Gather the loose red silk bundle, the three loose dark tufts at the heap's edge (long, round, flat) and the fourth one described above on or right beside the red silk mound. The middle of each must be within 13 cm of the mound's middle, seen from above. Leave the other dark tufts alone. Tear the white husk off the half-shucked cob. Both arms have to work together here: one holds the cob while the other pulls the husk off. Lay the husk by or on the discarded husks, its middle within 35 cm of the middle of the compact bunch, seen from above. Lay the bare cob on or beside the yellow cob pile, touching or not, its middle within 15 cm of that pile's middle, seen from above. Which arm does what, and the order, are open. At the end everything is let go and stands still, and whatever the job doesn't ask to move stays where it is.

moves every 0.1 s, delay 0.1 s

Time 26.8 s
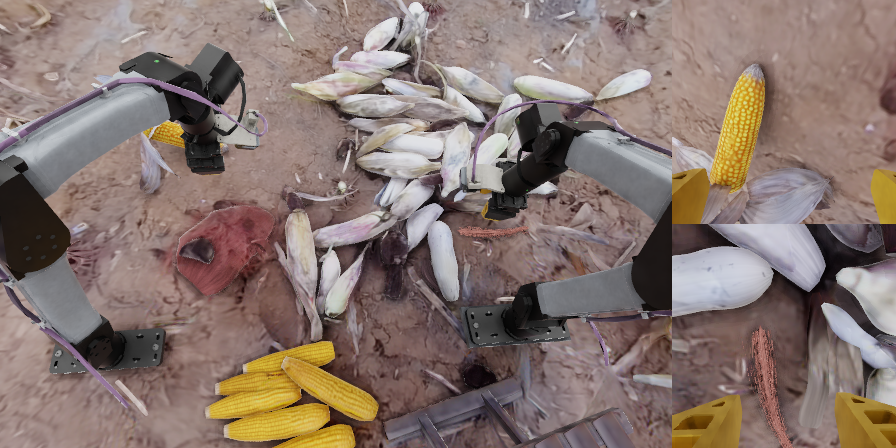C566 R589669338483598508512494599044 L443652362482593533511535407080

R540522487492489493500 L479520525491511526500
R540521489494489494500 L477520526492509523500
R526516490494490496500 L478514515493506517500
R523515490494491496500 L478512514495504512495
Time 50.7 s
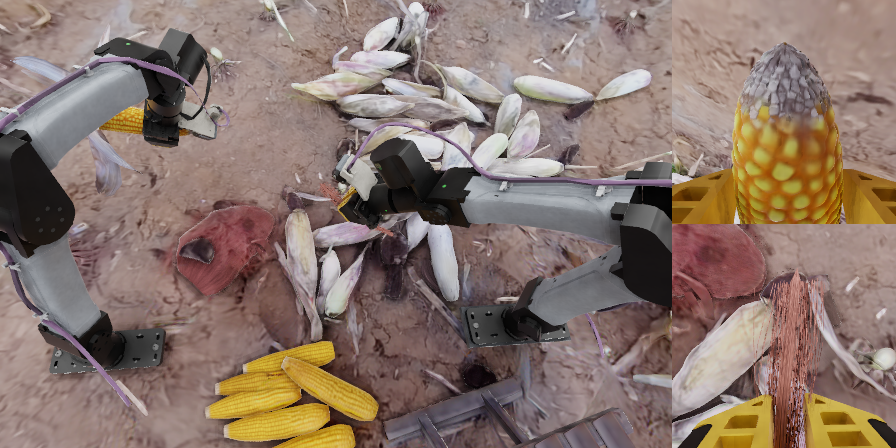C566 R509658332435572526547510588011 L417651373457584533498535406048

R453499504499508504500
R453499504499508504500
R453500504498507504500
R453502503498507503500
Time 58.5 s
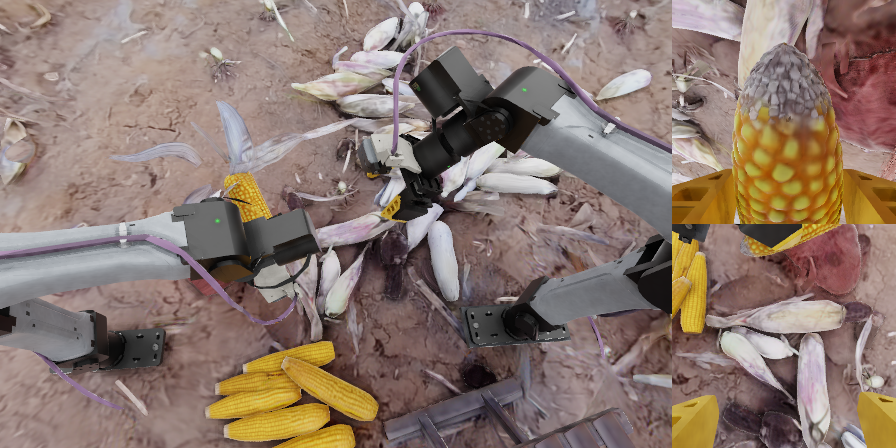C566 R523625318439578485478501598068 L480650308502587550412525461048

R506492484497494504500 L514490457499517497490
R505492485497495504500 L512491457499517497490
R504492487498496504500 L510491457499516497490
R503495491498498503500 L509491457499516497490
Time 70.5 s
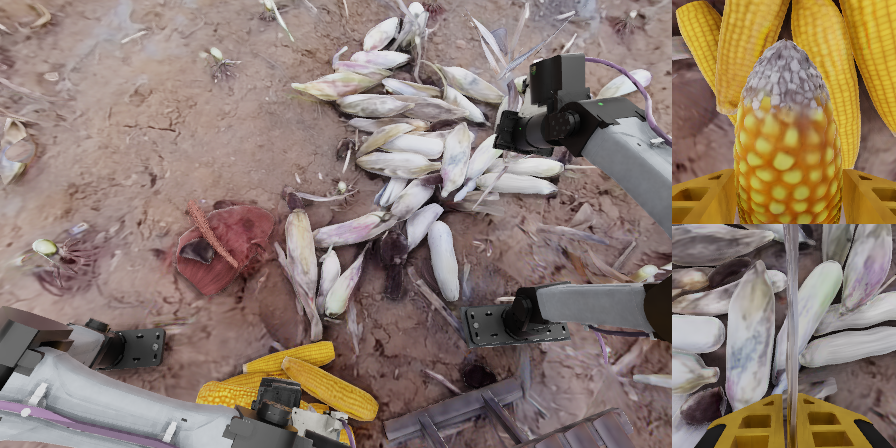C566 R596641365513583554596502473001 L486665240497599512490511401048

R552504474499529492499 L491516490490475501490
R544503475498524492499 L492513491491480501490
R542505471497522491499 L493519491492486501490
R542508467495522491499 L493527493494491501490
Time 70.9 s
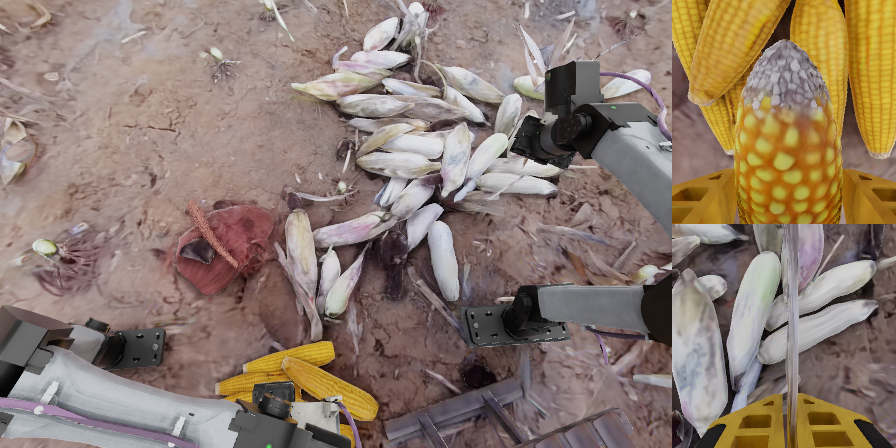C566 R609643360527584546587500450001 L485669238496600506511506401048

R539508468495520490499 L493529494495495501490
R539507465495521490499 L493527495496496501490
R538508463495521490499 L495524495496497501490
R537508463495520490499 L494522495496498502490
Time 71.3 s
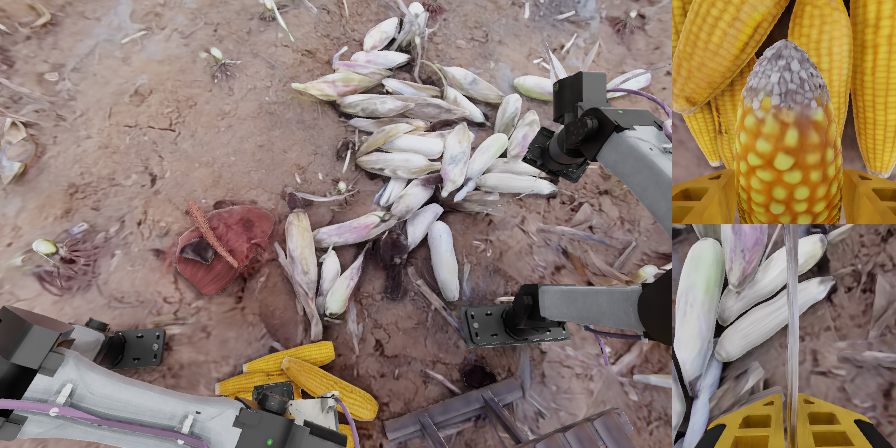C566 R618648353536587534577493436001 L484675237497600504516504401048

R537508461494520490499 L493522496496499503490
R537508460494520489499 L492521496496499503490
R535507462494519489499 L491520496496499504490
R535510460493519489499 L490520496497499504490
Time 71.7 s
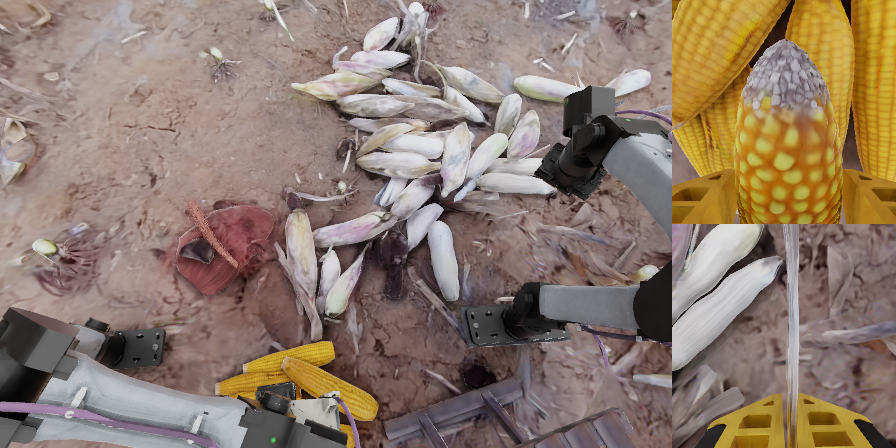C566 R627653344543588520563486424001 L485678237498600504516504401048

R535512460493519489499 L490520497497499504490
R533513461492518489499 L489520497497499504490
R530518464492516489499 L489516497497499504490
R528524467492515489499 L489513497497499504490
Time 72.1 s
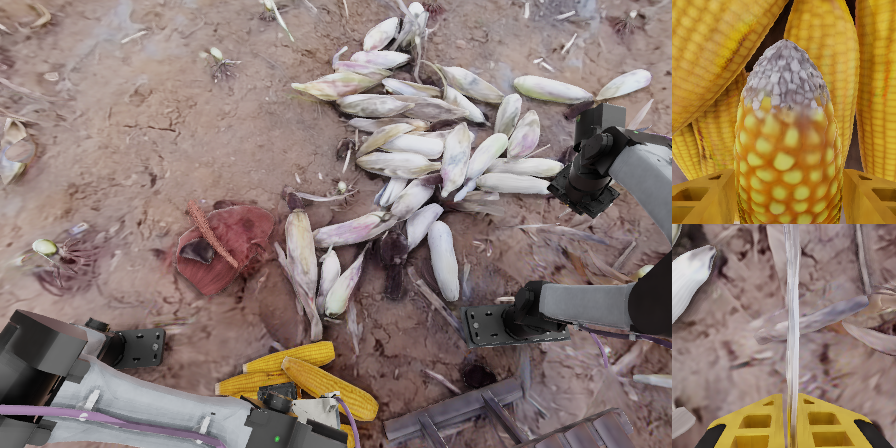C566 R635657336547588508550481416001 L485681237498600504516504401048

R524524471493513490499 L489511497497499503490
R521528478496508490499 L489510497497499504490
R518530485500504489499 L488510497497499504490
R516534487500502489499 L490507497497499503490
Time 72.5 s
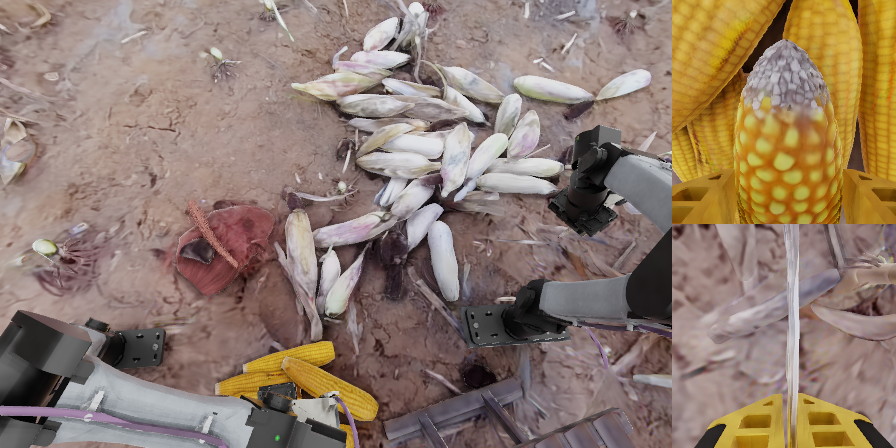C566 R640668327547588494539473412001 L485683237497600503516503401048

R515522493500501489499 L493505498498499502490
R515516498501500489499 L496502498498499501516
R515513499502499489499 L497502499498499501516
R513516495500499490499 L497502498498499501515
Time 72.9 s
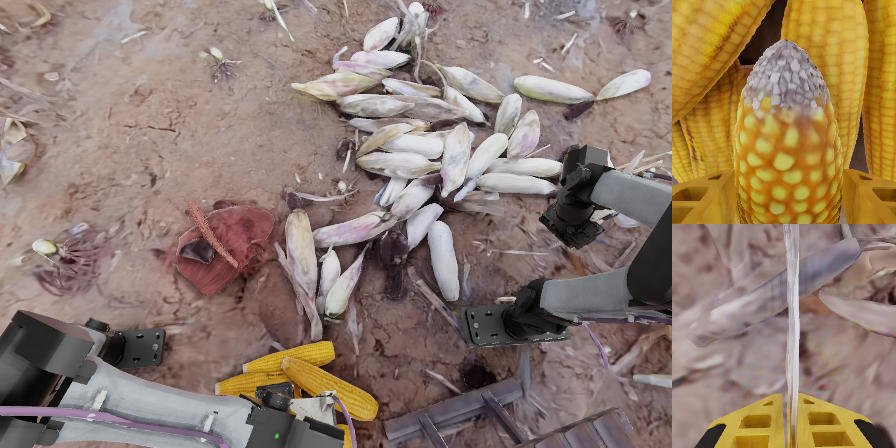C566 R641678325547588494537473411001 L483684237495600502517502401055

R512515493499499490499
R512508495499499490499 L503498499
R512505496500499490499 L503498499
R512504495499500490499 L503498499
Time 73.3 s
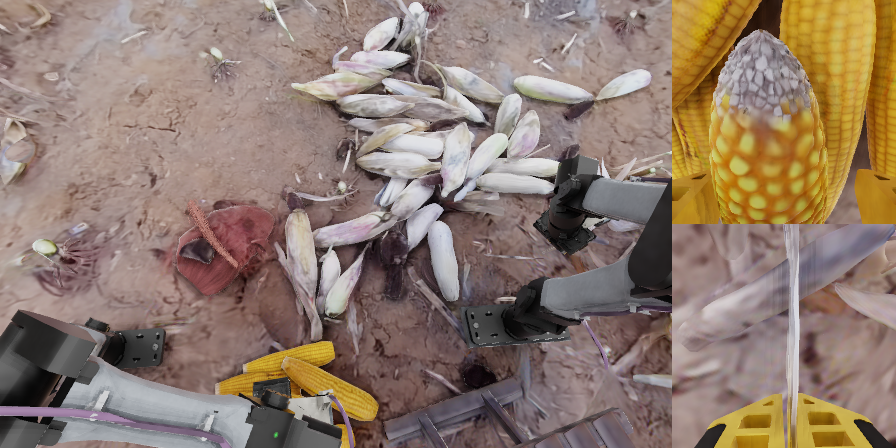C566 R641683324548588494537474411001 L482685237494600501517502402063

R511505494498500491499 L503498499
R510506492497500491499 L503498499
R510505492498500491499 L503498499
R510504492498500491499 L503498499
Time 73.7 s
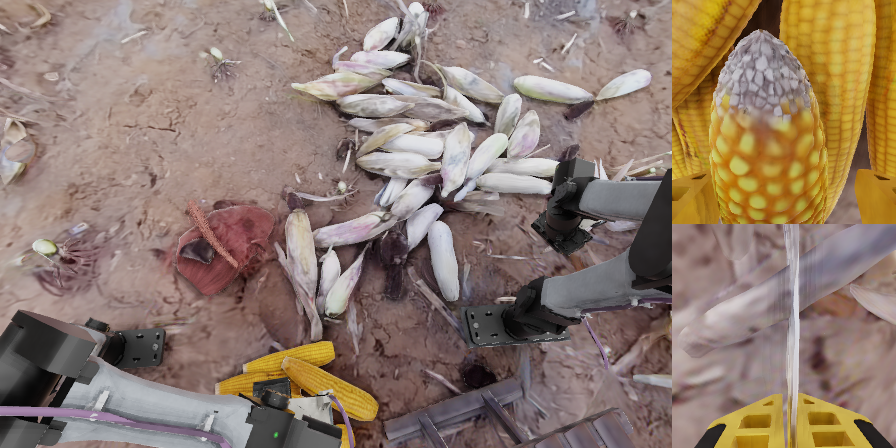C566 R641686325548587495537475411001 L482685237494600501517502402063

R510502491497500491499 L503498499
R509500490497500492499 L502498499
R508499489496500492540 L502498499
R508498489496500492540 L502498499
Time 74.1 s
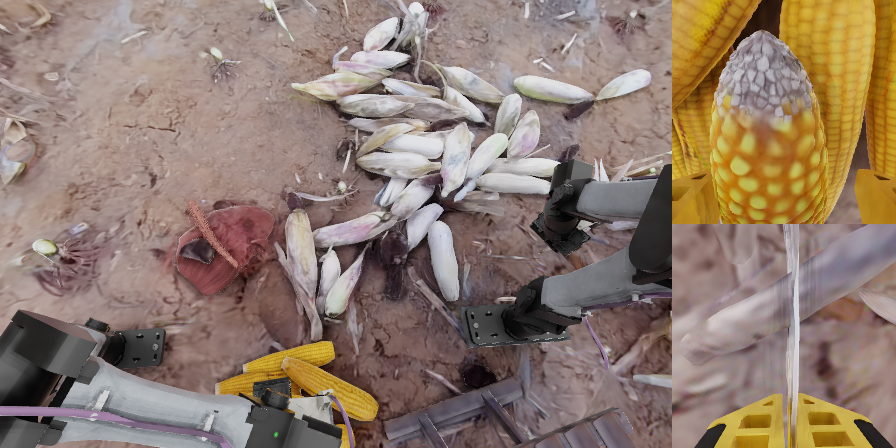C566 R642687326549587496537475410008 L482685237494600500517501402063

R507498489496500492530 L502498500
R508497489496500492500 L502498500
R507496491497499493500 L502498500
R507495495498499494500 L502498500
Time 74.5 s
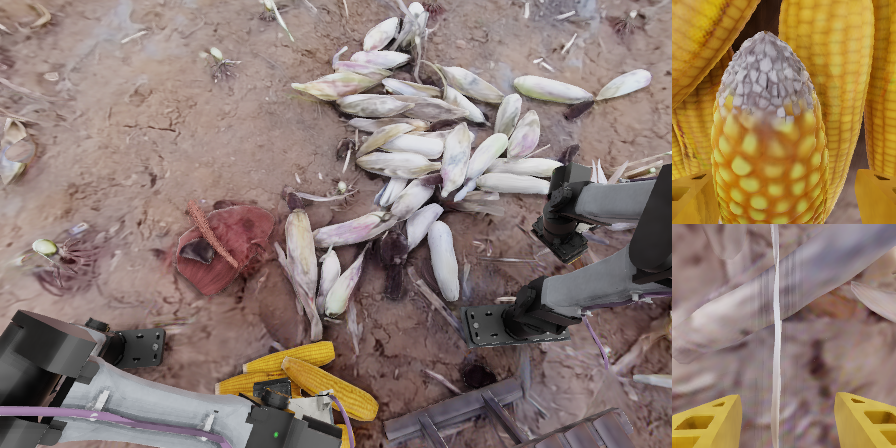C566 R642688324551586494536473411044 L482685236494600500517501402063

R506495498499500495500 L502498500
R504495501500500497500 L502499500
R502496501 L502499500
R501498502 L502499500
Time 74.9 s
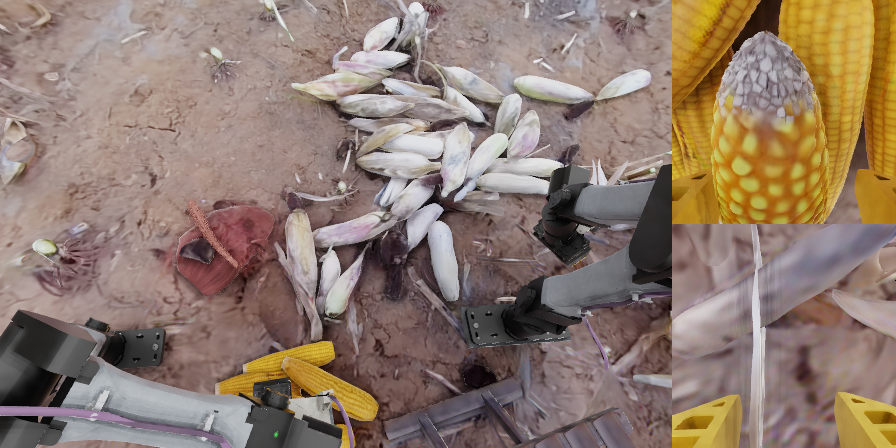C566 R644687323555583493535469412044 L482685236494600500517501402063

R500498502
hold
hold
hold
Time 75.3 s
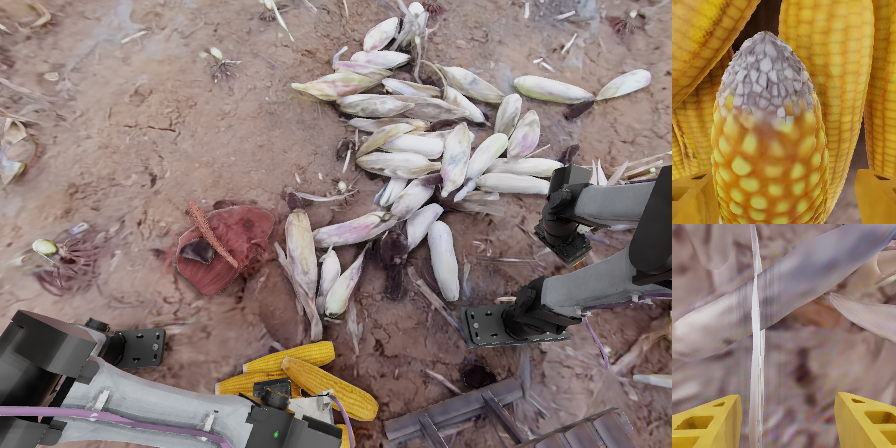C566 R644687323555583493535469412044 L482685236494600500517501402063

hold
hold
R490487502 L501485500
R482473503 L501472501
R469459505 L500455501
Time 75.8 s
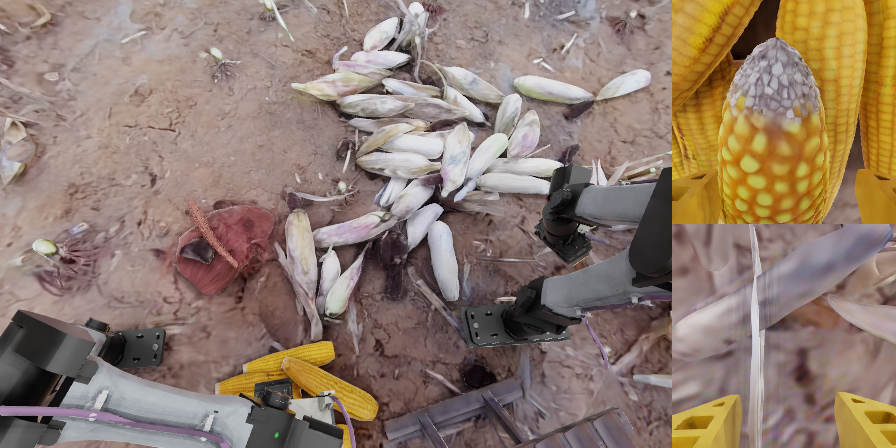C566 R644686323555583493535470412044 L483684236495600500518501402063

R461453504499501501500 L494444503
R460463498496500503500 L487444506503500500500
R465473491493500504500 L481450508505500498500
R474483486492500504500 L478464510507500498500
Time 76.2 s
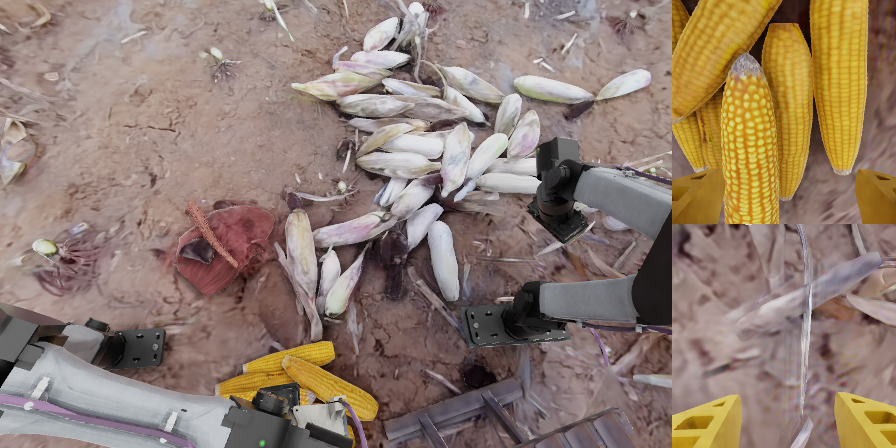C566 R632671331555584503541476412044 L488666234505600496517495402063

R472484491493498505500 L481466509508499494500
R467482498494497507500 L486467508509499490500
R461480504495495508500 L488477508508499493500
R460479505495495509500 L489490510508499497500
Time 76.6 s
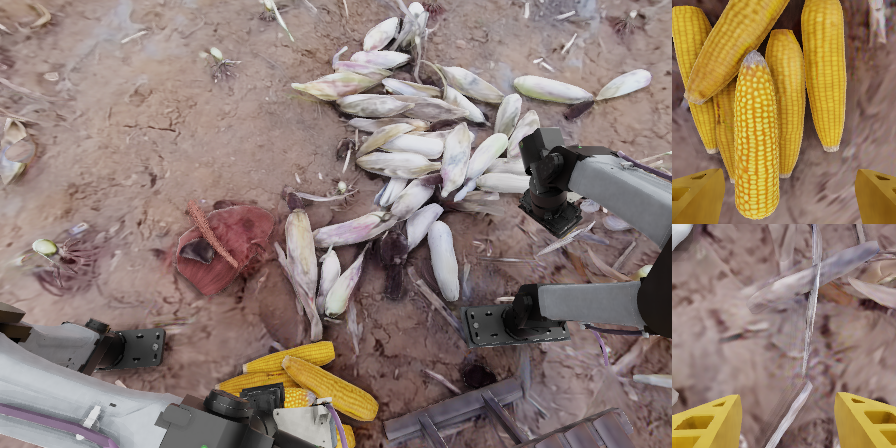C566 R623665332552585503547474416044 L486653234516599496517494402063

R460482502494494509500 L490504511508498502500
R461484500492494509500 L490510510508499504500
R460487499491493509505 L490510509507499505500
R459488499491493509505 L490510509507499505500
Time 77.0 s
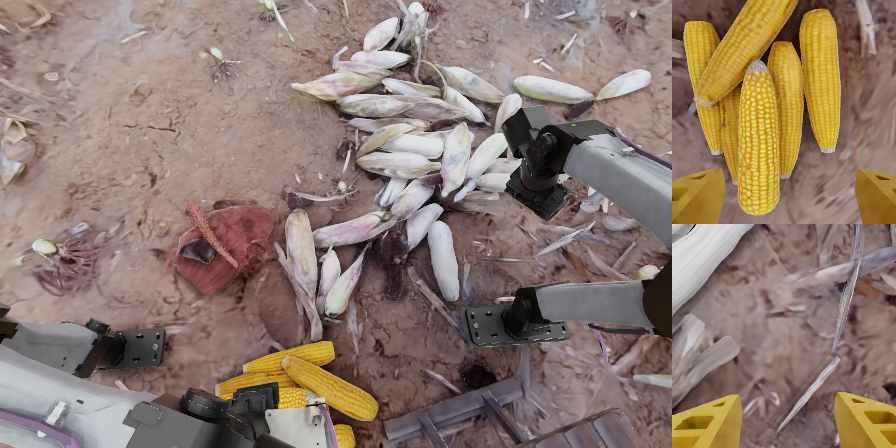C566 R612656337546588510557480421045 L486650235521598498517494402063

R457491496491492509500 L490510508506499505500
R455493494491491509500 L492509506505500504500
R454498490491490509500 L494508504503500503500
R453501487492490510500 L497505502
